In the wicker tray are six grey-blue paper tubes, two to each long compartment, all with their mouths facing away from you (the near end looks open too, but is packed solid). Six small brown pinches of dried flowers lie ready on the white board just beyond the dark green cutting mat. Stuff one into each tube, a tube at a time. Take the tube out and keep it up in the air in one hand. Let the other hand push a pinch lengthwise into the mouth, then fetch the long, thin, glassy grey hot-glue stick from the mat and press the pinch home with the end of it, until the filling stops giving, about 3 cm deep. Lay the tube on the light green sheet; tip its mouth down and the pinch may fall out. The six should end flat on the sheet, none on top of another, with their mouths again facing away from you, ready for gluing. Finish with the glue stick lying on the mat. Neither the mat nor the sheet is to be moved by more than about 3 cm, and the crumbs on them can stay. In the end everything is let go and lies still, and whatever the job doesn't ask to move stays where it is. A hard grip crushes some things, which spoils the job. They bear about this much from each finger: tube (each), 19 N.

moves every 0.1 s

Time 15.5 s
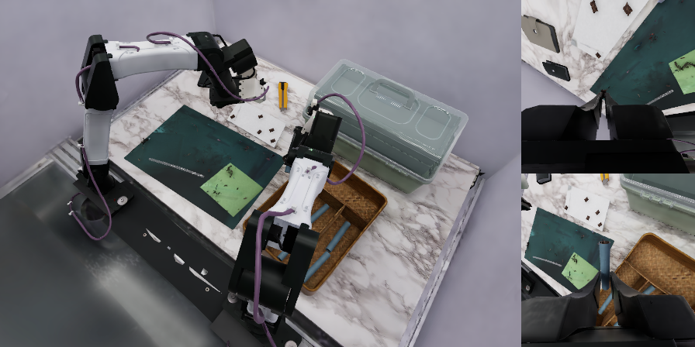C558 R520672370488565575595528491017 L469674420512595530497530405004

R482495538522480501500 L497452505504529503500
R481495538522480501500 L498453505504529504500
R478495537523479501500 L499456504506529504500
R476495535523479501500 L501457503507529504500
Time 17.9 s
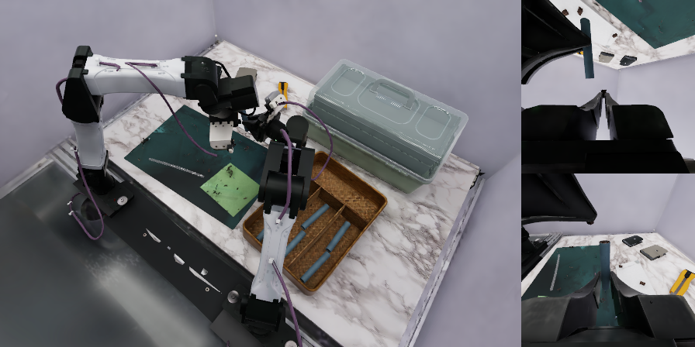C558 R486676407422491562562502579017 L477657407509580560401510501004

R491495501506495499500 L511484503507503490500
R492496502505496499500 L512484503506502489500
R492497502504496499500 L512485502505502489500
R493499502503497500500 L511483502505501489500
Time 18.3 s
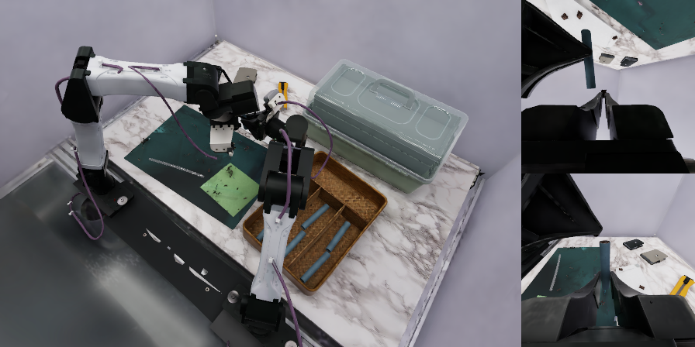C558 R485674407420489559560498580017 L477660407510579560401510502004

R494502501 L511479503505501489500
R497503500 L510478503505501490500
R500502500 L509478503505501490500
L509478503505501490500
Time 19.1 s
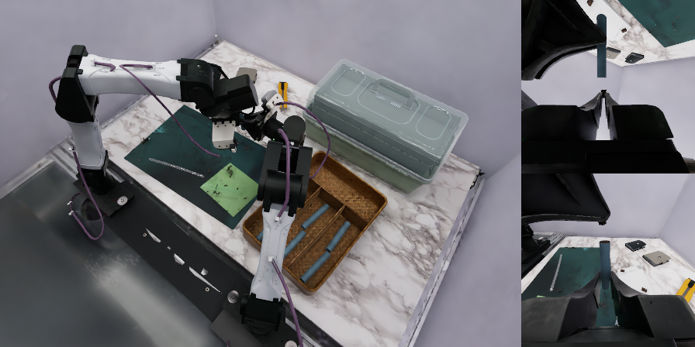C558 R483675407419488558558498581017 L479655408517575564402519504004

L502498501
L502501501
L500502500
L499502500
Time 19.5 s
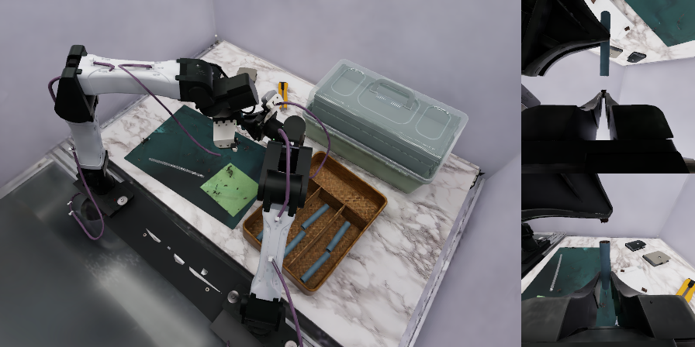C558 R483675407419488558558498581017 L480654408518575564402520505004

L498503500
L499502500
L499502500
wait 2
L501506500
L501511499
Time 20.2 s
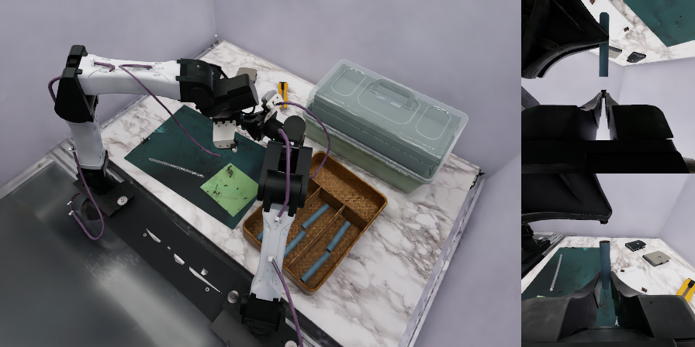C558 R483675407419488558558498581017 L480655408518575564402520505004

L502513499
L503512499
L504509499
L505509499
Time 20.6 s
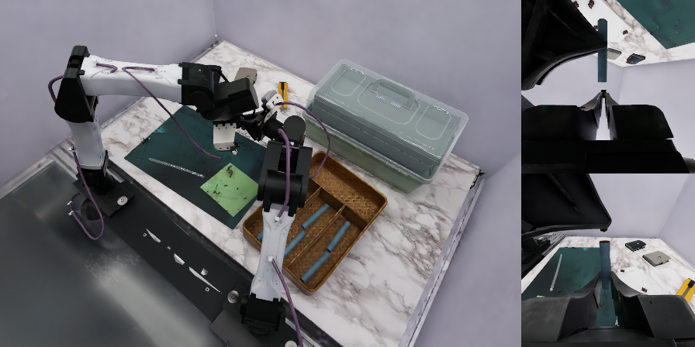C558 R483675407419488558558498581017 L480657408518575564402519505004

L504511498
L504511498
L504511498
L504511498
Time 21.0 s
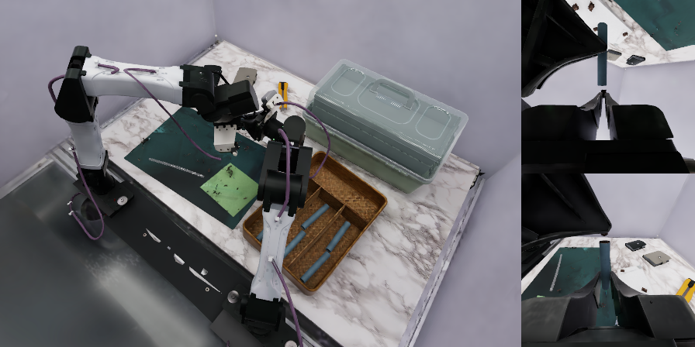C558 R483675407419488558558498581017 L480659408518575564402520505004

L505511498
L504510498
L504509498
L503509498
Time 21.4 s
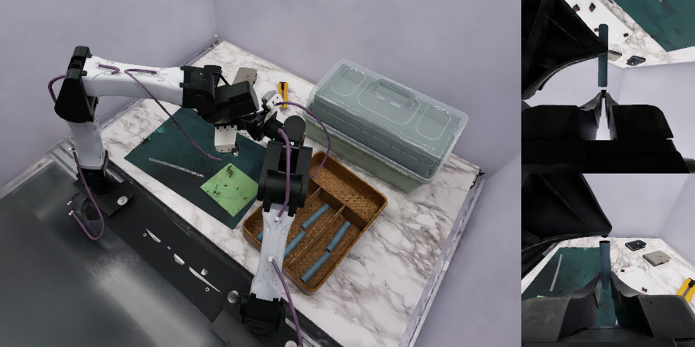C558 R483675407419488558558498581017 L480659408518575564402520505004

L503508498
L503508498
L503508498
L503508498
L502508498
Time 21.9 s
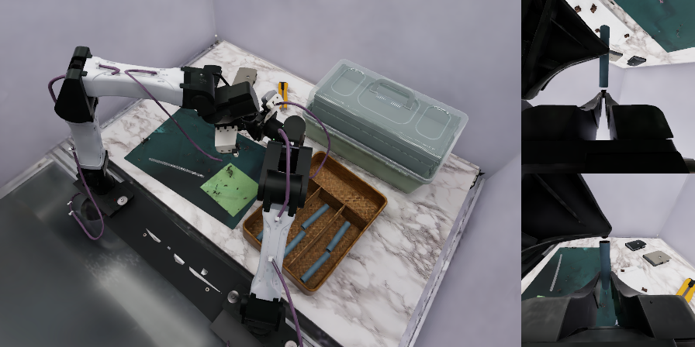C558 R483675407419488558558498581017 L481660407519575564402520505004

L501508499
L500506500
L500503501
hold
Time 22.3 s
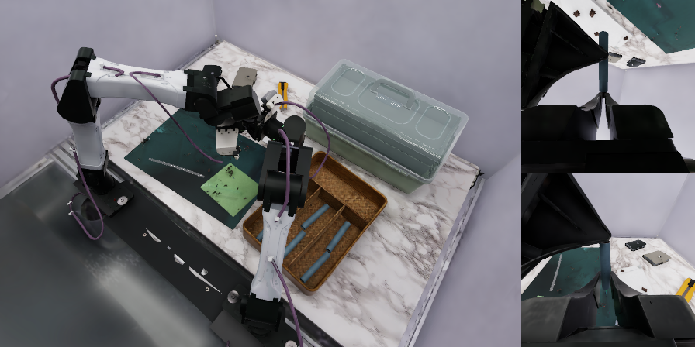C558 R483675407419488558558499581017 L481661407518575564402519505004

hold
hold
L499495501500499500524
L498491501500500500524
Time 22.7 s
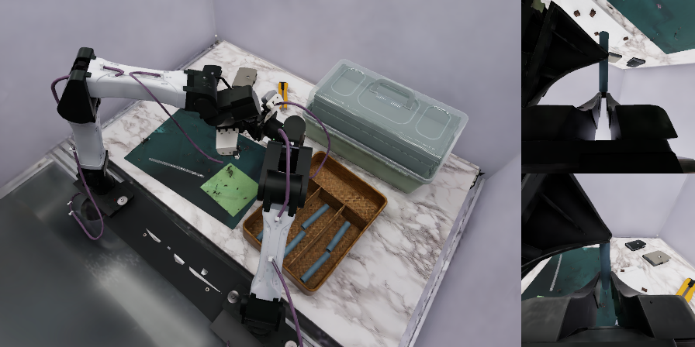C558 R483675407419488558558499581017 L481662407518575564402519505017

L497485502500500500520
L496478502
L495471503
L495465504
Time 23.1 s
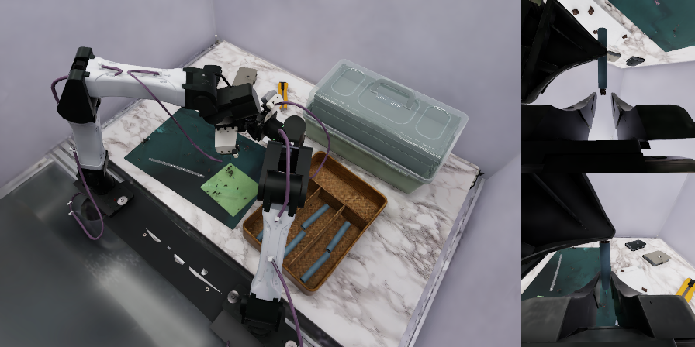C558 R483675407419488558558499581017 L481659407517575564402518505028

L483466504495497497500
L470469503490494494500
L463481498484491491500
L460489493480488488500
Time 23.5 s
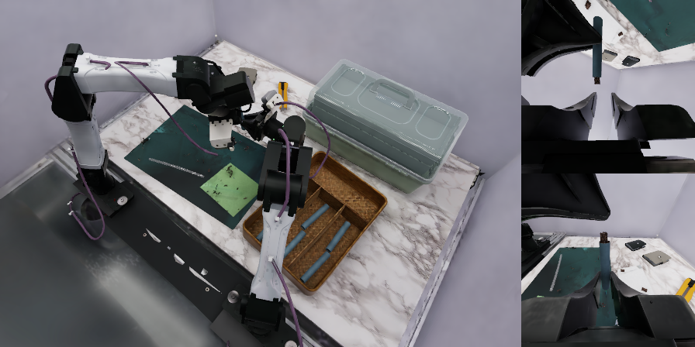C558 R483675407419488558558499581017 L475654408517579559403522498028

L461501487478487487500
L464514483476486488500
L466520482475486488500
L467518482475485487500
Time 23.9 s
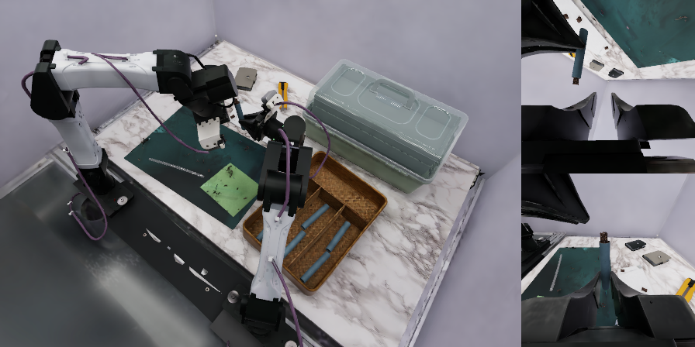C558 R483675407419488558558499581017 L465659404516588545406528480028

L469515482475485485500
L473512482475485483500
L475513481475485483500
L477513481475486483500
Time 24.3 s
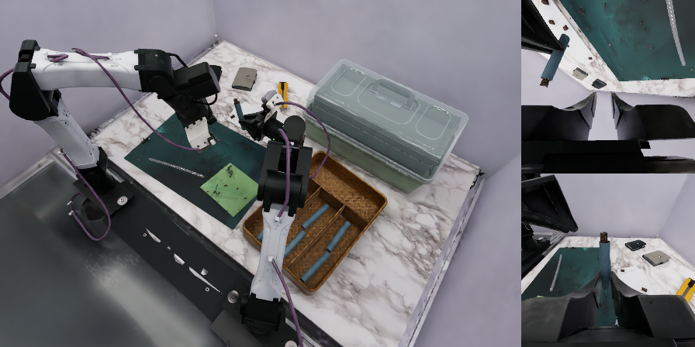C558 R483675407419488558558499581017 L454665400520593530414531460028

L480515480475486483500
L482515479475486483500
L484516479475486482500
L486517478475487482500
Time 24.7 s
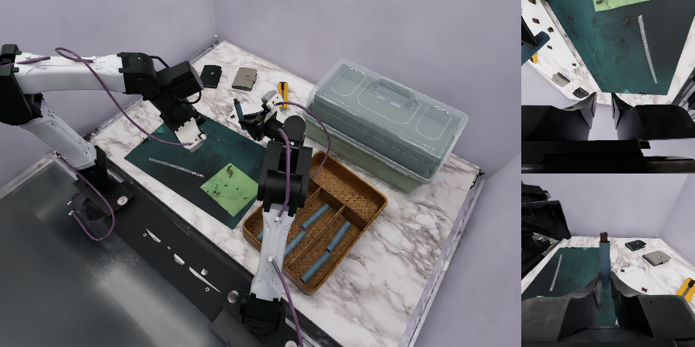C558 R483675407419488558558499581017 L445673396526596514424529441028

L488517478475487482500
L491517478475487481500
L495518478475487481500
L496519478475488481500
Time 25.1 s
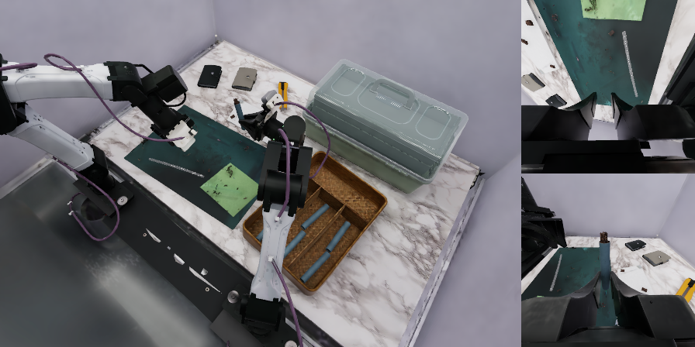C558 R483675407419488558558499581017 L438681391535594499438523425028

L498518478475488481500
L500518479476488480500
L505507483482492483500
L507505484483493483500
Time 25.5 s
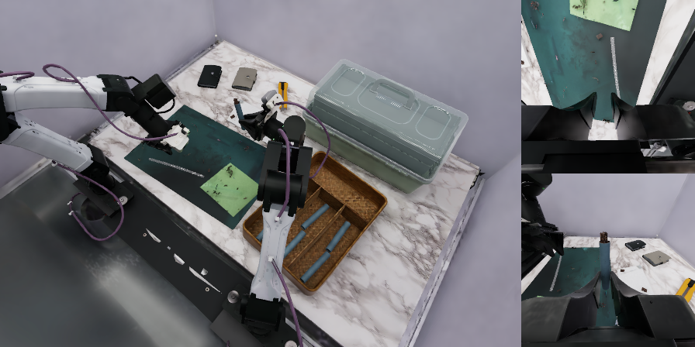C558 R483675407419488558558498581017 L434690387545589488451513414028

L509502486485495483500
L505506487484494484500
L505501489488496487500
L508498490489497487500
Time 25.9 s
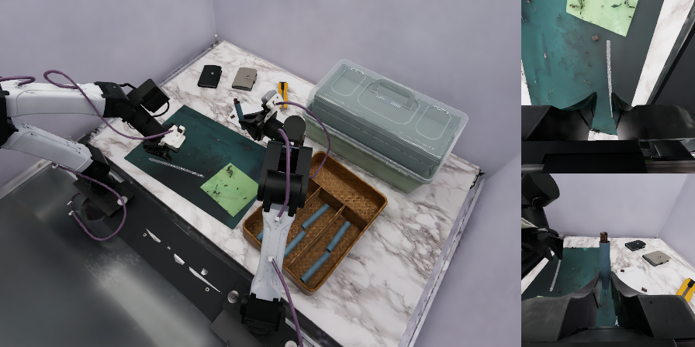C558 R483675407419488558558498581017 L432695385552583482459506409028

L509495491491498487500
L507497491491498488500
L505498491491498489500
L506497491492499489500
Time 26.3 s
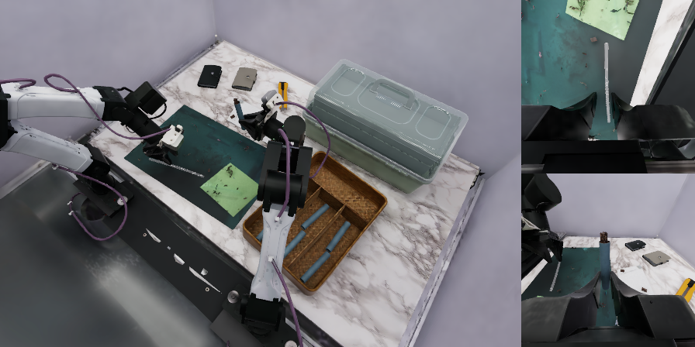C558 R483675407419488558558498581017 L431697383557580479463502407028

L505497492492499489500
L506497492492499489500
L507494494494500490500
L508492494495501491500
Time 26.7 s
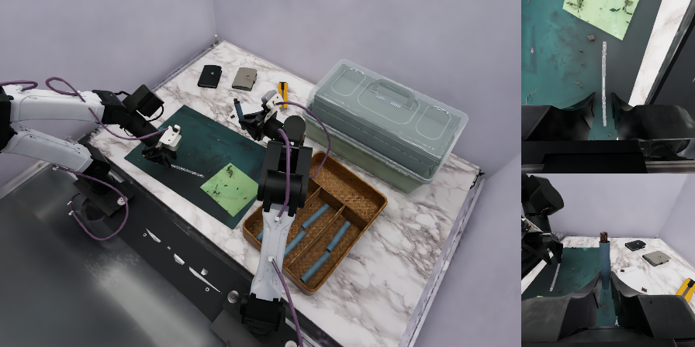C558 R483675407419488558558498581017 L430699382559577477466499406028

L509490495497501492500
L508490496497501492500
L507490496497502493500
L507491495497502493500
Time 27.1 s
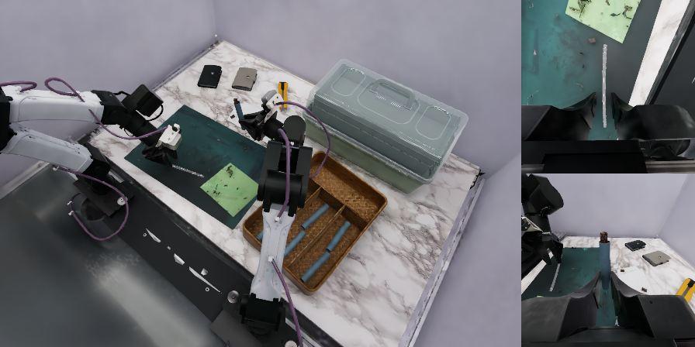C558 R483675407419488558558498581017 L431698382561576477467498406028

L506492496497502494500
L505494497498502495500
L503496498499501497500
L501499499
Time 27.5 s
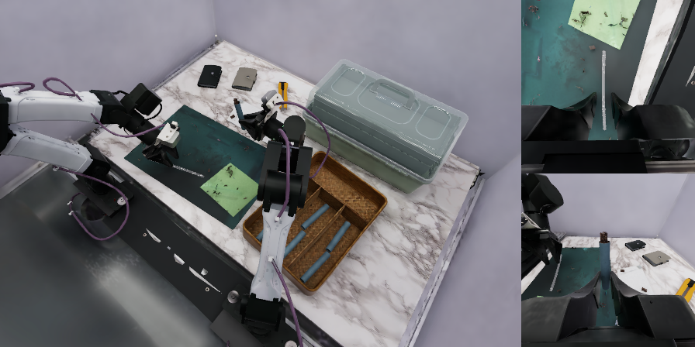C558 R483675407419488558558498581017 L433696381565572475466498406028

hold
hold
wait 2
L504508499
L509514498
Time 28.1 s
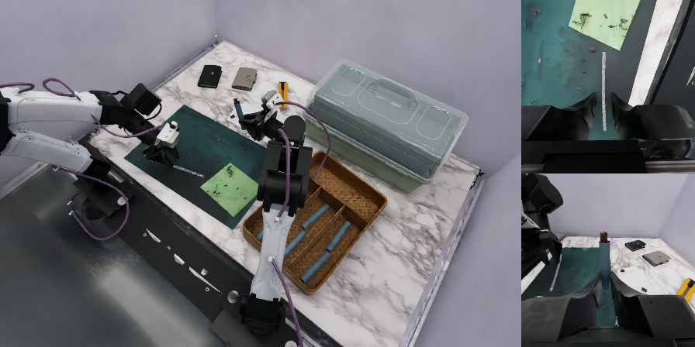C558 R483675407419488558558498581017 L433697381565571475465498406028

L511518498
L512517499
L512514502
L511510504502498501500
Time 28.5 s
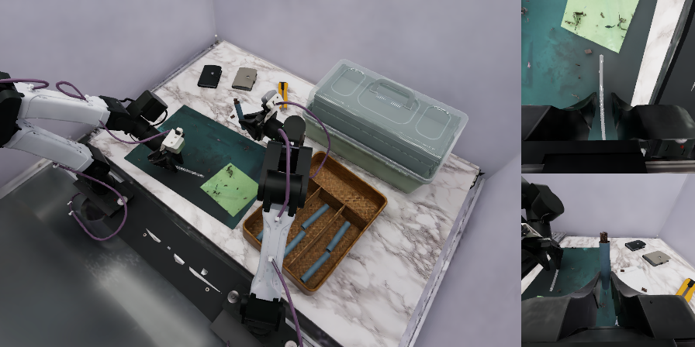C558 R483675407419488558558498581017 L436701379565571472463497407028

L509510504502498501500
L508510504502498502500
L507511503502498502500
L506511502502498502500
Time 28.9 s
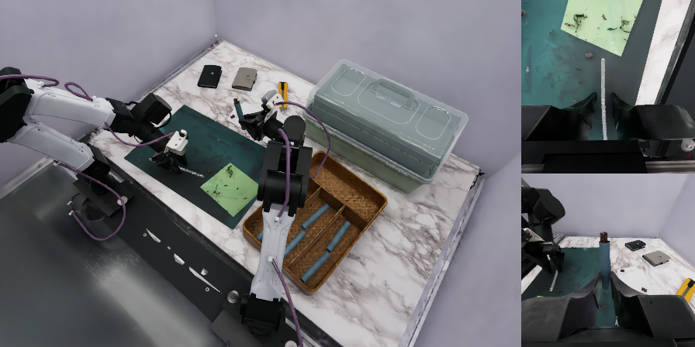C558 R483675407419488558558498581017 L438703379565571472463497407028

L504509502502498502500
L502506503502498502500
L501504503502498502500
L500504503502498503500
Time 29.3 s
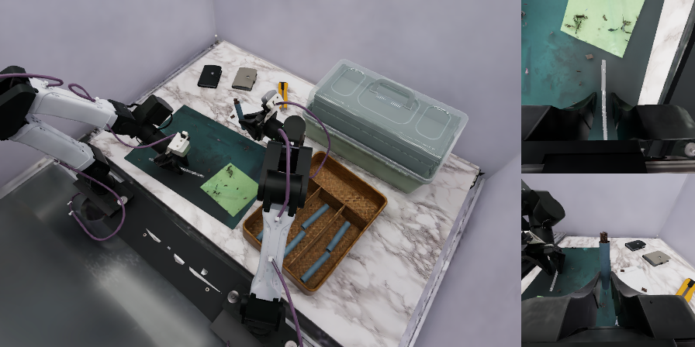C558 R483675407419488558558498581017 L439704379566570472463498407028

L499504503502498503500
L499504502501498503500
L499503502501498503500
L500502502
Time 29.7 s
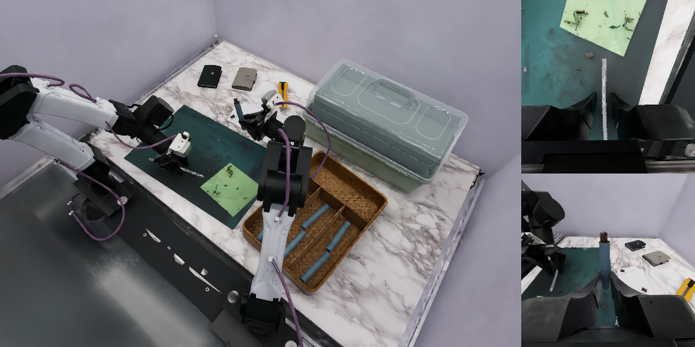C558 R483675407419488558558498581017 L439705379564572474465498407028

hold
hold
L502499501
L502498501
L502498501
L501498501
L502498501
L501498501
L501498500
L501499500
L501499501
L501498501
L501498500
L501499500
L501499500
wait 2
